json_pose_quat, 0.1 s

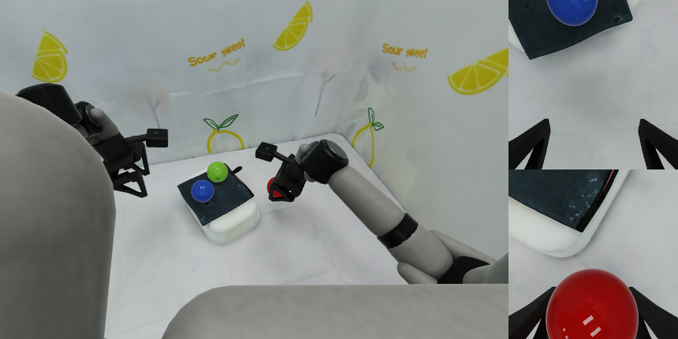R 488 -2 106, 16 43 -89, 91 -41 -4, 59. L 444 314 190, -3 -27 -96, -97 -24 10, 73. Base. Camera 61 59 627, 69 0 -72, 0 -100 0
{"right": {"position": [0.488, -0.002, 0.106], "rotation": [0.142, -0.820, -0.522, -0.186], "gripper": 0.059}, "left": {"position": [0.444, 0.314, 0.190], "rotation": [0.119, 0.784, -0.605, 0.072], "gripper": 0.073}, "base": [0.000, 0.000, 0.000]}

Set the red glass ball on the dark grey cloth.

{"right": {"position": [0.491, 0.050, 0.111], "rotation": [0.161, -0.798, -0.545, -0.204], "gripper": 0.018}, "left": {"position": [0.434, 0.333, 0.194], "rotation": [0.118, 0.786, -0.603, 0.070], "gripper": 0.074}, "base": [0.000, 0.000, 0.002]}
